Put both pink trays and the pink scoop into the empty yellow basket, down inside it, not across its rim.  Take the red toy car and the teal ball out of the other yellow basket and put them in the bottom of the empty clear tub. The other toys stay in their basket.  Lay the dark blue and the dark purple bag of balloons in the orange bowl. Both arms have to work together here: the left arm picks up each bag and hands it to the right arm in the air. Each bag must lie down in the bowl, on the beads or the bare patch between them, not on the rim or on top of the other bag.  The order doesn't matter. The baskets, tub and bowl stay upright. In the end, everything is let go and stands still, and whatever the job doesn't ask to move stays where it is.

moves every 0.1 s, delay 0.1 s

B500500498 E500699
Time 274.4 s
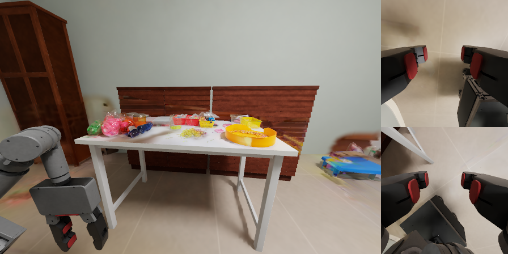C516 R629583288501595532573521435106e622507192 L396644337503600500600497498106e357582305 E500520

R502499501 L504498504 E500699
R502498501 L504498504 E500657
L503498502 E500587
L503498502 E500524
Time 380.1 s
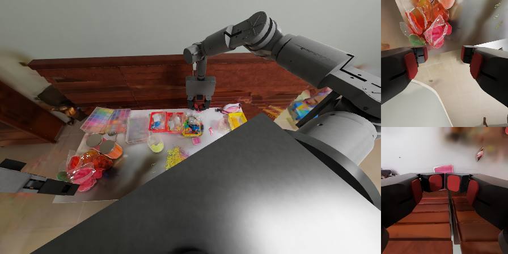C559 R518686406500600500400500504001e552540359 L376630265499600499597501477106e349560221 E468558

R500501502500506500500
hold
hold
hold
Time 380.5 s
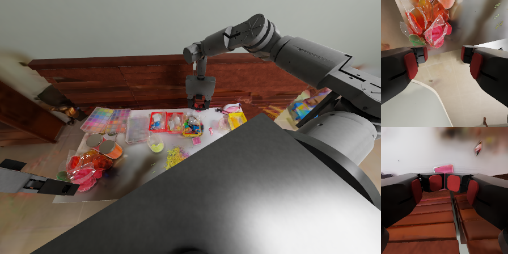C559 R518687407500600500401500512001e552541359 L376630265499600499597501477106e349560221 E468558

R500490501500498500500
R500479501500496500500
R500475503500491500500
R499474507501486500500
R500484506501490500519
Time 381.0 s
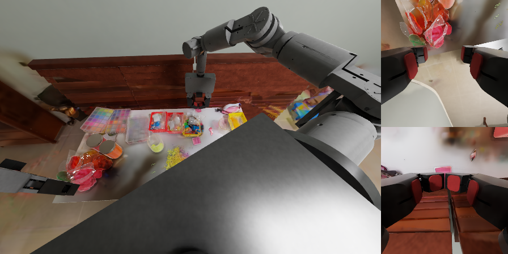C559 R517680406500600499400500501001e552537358 L376630265499600499597501477106e349560221 E468558

R500493504500497500519
R499498503500499500540
R500500502500500500518
R500500503500500500531
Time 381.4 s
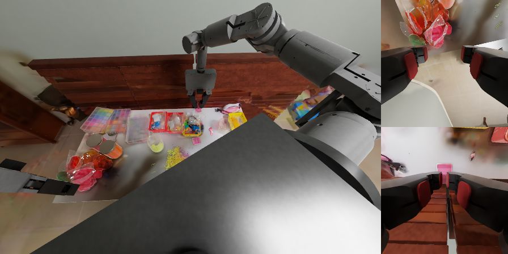C559 R518676408500600500400500496038e553536358 L376630265499600499597501477106e349560221 E468558

R500500503500500500533
R500500502500500500529
R500501502500500500527
R500505502500500500523
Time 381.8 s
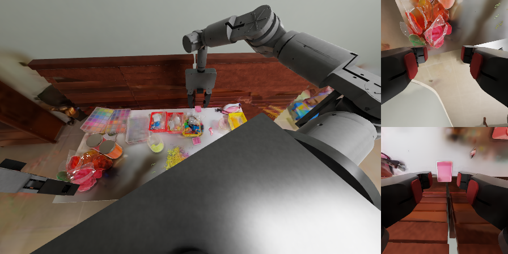C559 R518676409499600500400499496090e553537359 L376630265499600499597501477106e349560221 E468558

R500510501500500500517
R500507500500500500506
R501502500
hold
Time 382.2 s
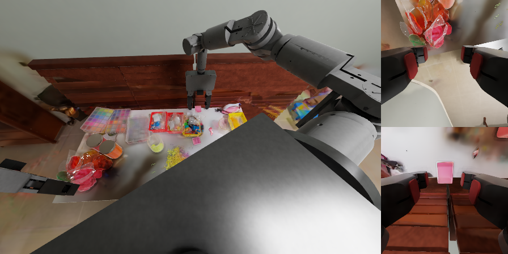C559 R518679409500600499400500496106e552540359 L376630265499600499597501477106e349560221 E468558

hold
R500500501
R500501501
hold
R500501500
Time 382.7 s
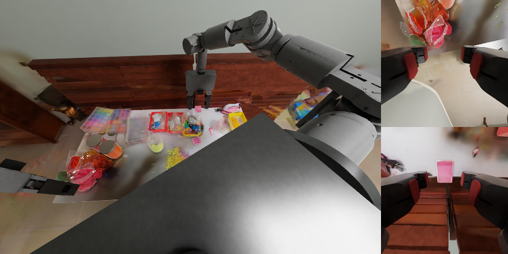C559 R518679410500600499400500496106e552540359 L376630265499600499597501477106e349560221 E468558

hold
R500501500
R500502500
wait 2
R500501500
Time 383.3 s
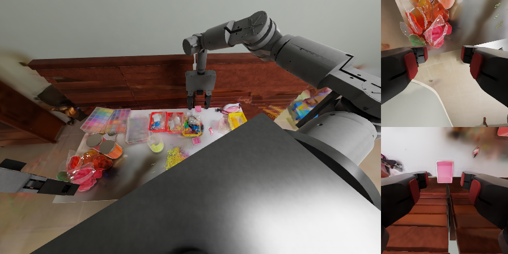C559 R518680409500600499400500496106e552540359 L376630265499600499597501477106e349560221 E468558

R500502500
R500500500
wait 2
R500499500
R500498499
R500498499
hold
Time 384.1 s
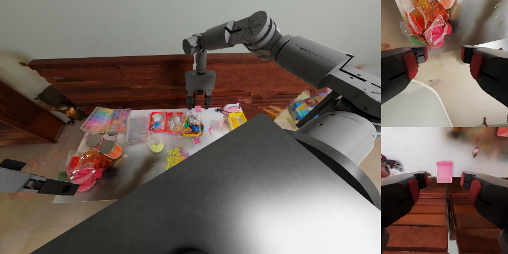C559 R518680409500600500400500495106e552540359 L376630265499600499597501477106e349560221 E468558

hold
hold
R500498507
R500496513
R500498517
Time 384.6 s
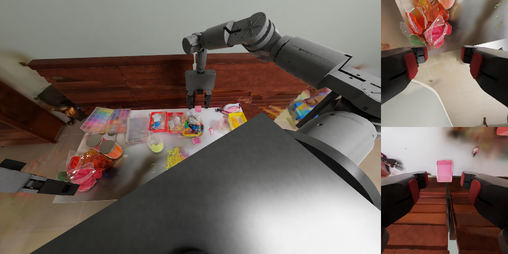C559 R518679410500600499400500496106e551540359 L376630265499600499597501477106e349560221 E468558

R500503518
R501510509
R501514499
R500510495
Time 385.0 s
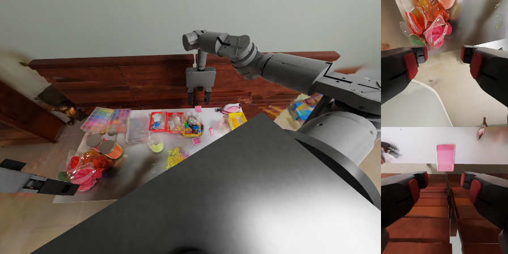C559 R518680418499600501400499496106e544553356 L376630265499600499597501477106e349560221 E468558

R500506494
R500502496
L500498500
L500498500
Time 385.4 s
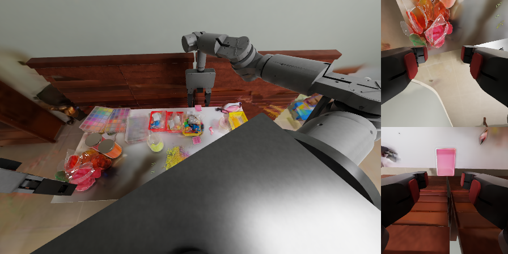C558 R519676414500600500400500495106e544549354 L376623263499600499597501478106e349554220 E468558

hold
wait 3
R500500497
R499500494
R499501496500500500495
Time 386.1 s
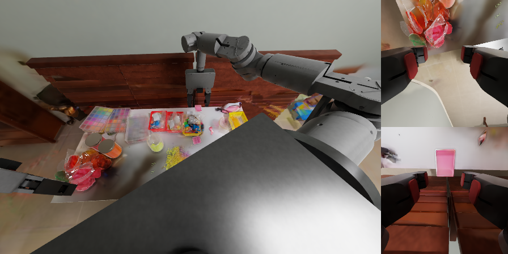C558 R518676413500600499400500495106e545548355 L376623263499600499597501477106e349554220 E468558

R499501499501500500495e510487505
R501500500501500500495
R500499500500500500495
R501500500500500500495e497503498
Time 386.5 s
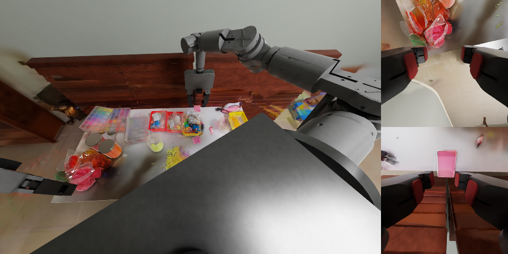C558 R518676413500600500400500496086e548543356 L376623263499600499597501477106e349554220 E468558

R500501500500500500495
R499501499500500501495
R500500500500500500495
R500500500500499500495e498504499
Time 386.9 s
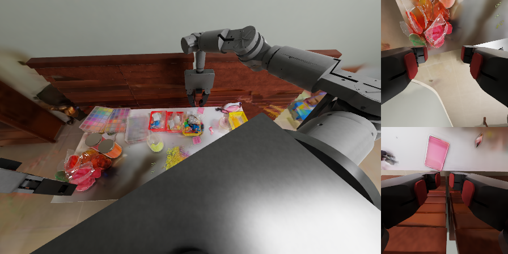C558 R517676413499600500400499496053e548543356 L376623263499600499597501477106e349554220 E468558

R501501500500500500495
R500501500500500500495
R501500501500500500495
R500500500500500500495
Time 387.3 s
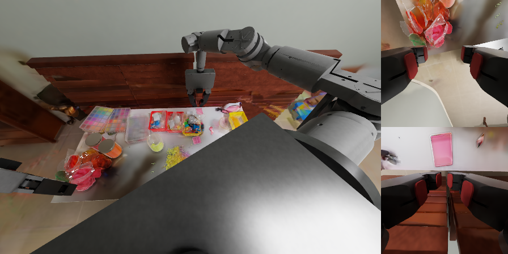C558 R518676413500600500400500496033e548544356 L376623263499600499597501477106e349554220 E468558

R499501500500500500495
R500501500500500500496
R500500500500500500495
R500500500500500500496
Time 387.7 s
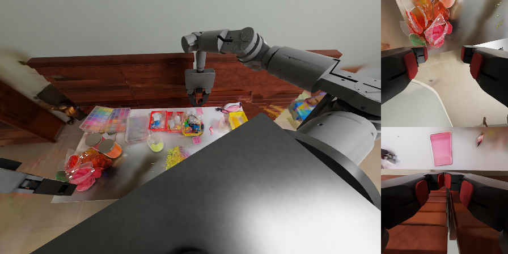C558 R518676413500600500400500496004e547544356 L376623263499600499597501477106e349554220 E468558

hold
R500498500
R500495500500500500509
R500490499
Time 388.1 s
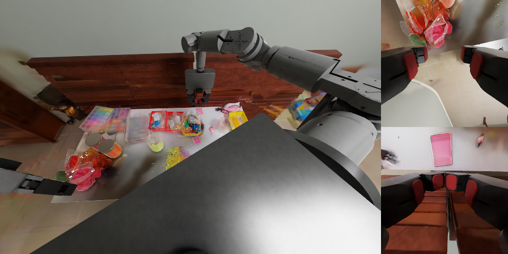C558 R518676413500600500400500495002e548543356 L376623263499600499597501477106e349554220 E468558

R500485498
R500483488
R501483478500500500496
R500484479
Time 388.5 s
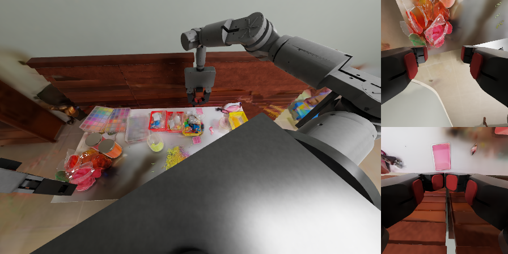C558 R518670408500600499400500495002e551534356 L376623263499600499597501477106e349554220 E468558

R501487483e514472498
R500493491500500500509e509486500
R500497499
hold
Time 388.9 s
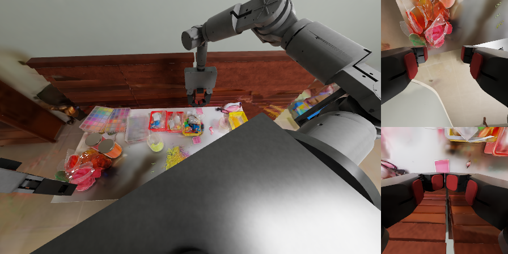C558 R518666401500600499400500495002e555524355 L376623263499600499597501477106e349554220 E468558

hold
hold
R503509494501498501490
R506517487501496501499
R508521485500495500499
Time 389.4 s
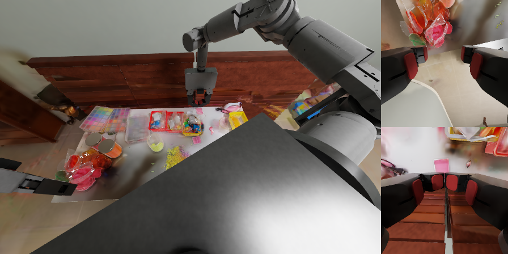C558 R518668400499600500400499493002e556523356 L376623263499600499597501477106e349554220 E468558

R508522485500495500499
R504520492
R502518497
R500510500
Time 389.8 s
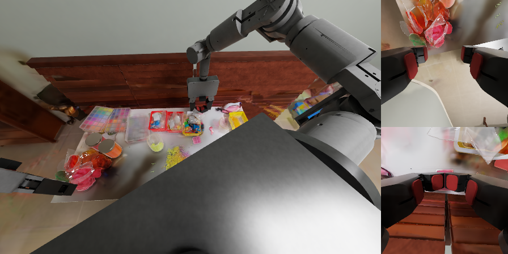C558 R521676395499600499401499488002e557523356 L376623263499600499597501477106e349554220 E468558

R500503500
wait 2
R500501500
R500502500
R500503500
R500503500
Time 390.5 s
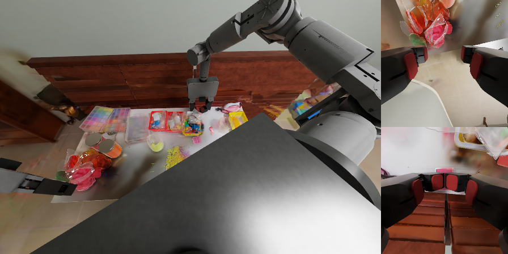C558 R521678395499600500401499488002e557524356 L376623263499600499597501477106e349554220 E468558

R500502500
R500502500
R500500500
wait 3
R500501500
R500503500
R503503501
R507502503499501500499
R510501505499503500500
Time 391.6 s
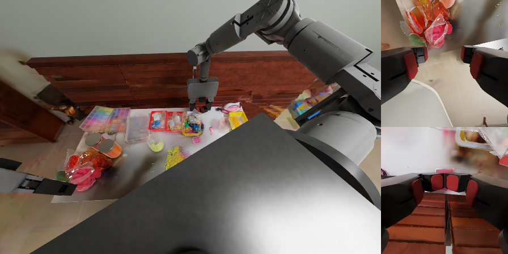C558 R521679396499600500401499488001e557525357 L376623263499600499597501477106e349554220 E468558

R513502506500503500500
R513502507500503500500
R512501508500504500500
R510502509500503499500
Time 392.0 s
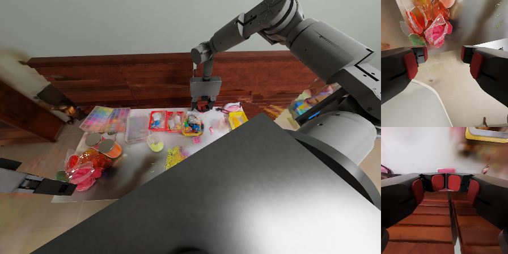C558 R526679399499600500400499493001e560526358 L376623263499600499597501477106e349554220 E468558

R509502511500503499500
R505502512
R503501512
R502501506
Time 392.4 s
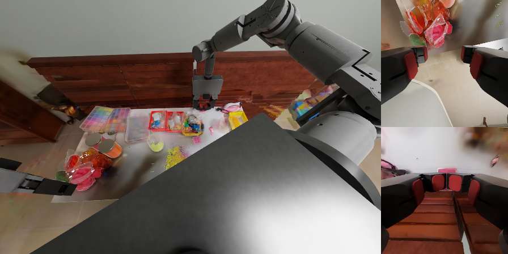C558 R529679403500600499400500496001e561528359 L376623263499600499597501477106e349554220 E468558

R501502501
hold
hold
R499501501
R498500503
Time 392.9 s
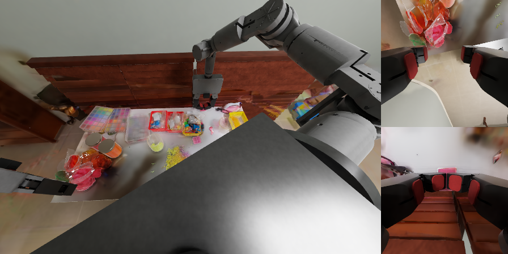C558 R529679405500600499400500496001e561529360 L376623263499600499597501477106e349554220 E468558

R499500502
hold
hold
hold
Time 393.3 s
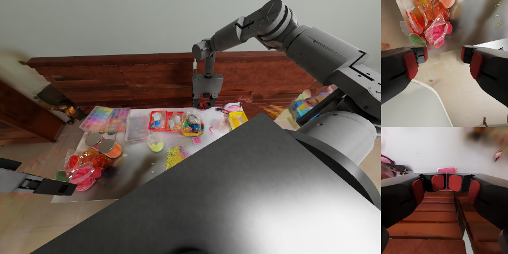C558 R529679405500600499400500497001e561530360 L376623263499600499597501477106e349554220 E468558

R500492500
R499483500
R499478507
R498476514
R498484513500501501514
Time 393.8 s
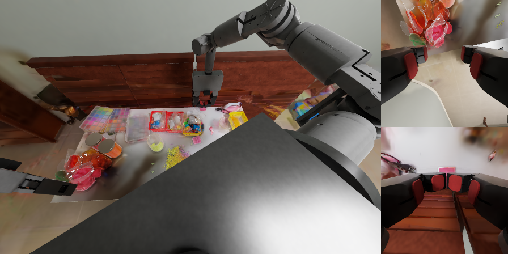C558 R529673407500600499400500496001e561528359 L376623263499600499597501477106e349554220 E468558

R498493508500501500513
R498498507500500500533
R498501505500499500516
R499501507500500500526
